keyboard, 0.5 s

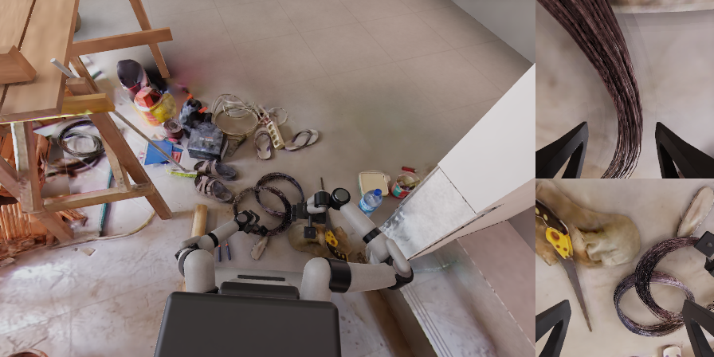R 190 1077 459, -1 100 1, -100 -1 8, 89. L -66 1378 549, -8 100 5, -58 -1 -81, 53. Camera 1415, 2 85 52, 100 -3 0

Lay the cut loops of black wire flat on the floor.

L> a1 f10 w1
